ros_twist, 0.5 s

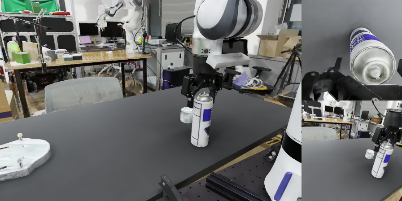R 323 1 140, -1 0 -100, 1 100 0, 88. Camera -128 437 383, 82 -45 -35, -48 -88 0

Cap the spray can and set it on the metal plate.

twist: {linear: {x: 0.125, y: -0.020, z: 0.021}, angular: {x: 0.00, y: -0.01, z: 0.00}}
gripper: {position: 0.088}
